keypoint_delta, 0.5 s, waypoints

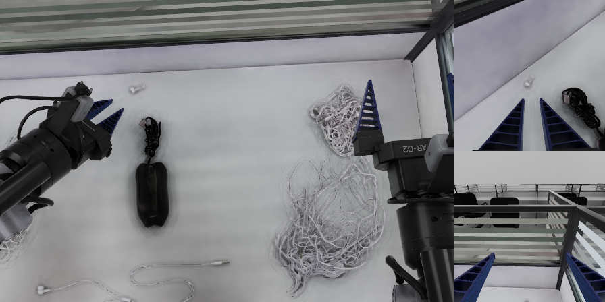R 239 708 224, -9 4 99, 100 0 9, 103. L -200 977 265, 52 55 65, 78 0 -62, 24. Camera 1023, 0 98 19, 100 0 0

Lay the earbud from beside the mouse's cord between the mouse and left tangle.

R500500500 L490512512504495497513495495
